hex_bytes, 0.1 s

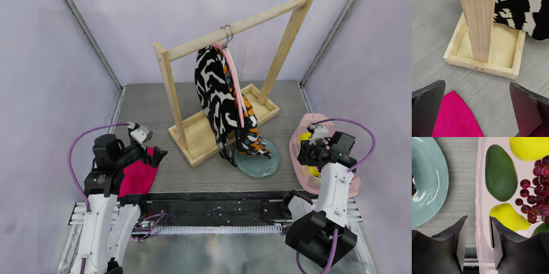R 402 732 315, -1 79 61, 100 -1 2, 30. L -202 618 324, 60 35 72, 75 8 -66, 86. Camera 852, -2 87 50, 100 2 0

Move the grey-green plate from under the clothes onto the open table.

8018017F78077F4807A70800800800800800800000
